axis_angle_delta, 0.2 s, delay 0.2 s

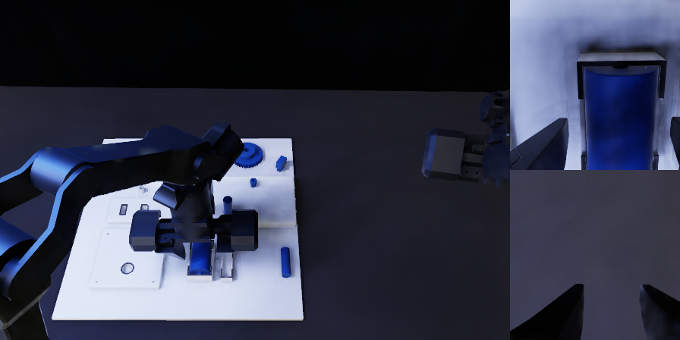R 332 -301 212, 69 -11 -71, -16 -99 0, 28. L 279 103 37, 3 0 -100, 2 -100 0, 49. Camera -117 2 705, 65 2 -76, 2 -100 0

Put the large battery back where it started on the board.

right position: 0.0 0.0 0.0; rotation: 0.63 -0.73 0.26 0.1; gripper: 2.8
left position: 0.1 0.0 0.2; rotation: 0.97 -0.20 -0.10 0.2; gripper: 2.3
